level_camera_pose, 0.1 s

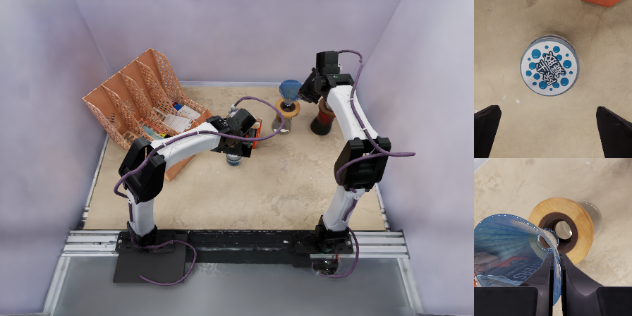R 248 725 678, -4 73 68, 81 42 -40, 5. L -6 839 502, 9 87 48, 98 0 -19, 90. Camera 955, 1 87 49, 100 -1 0
R562681419496573568581542460005 L499710376509587548598500481090

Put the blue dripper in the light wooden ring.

R563683420499574567578542454000 L499712377509587548598500481091
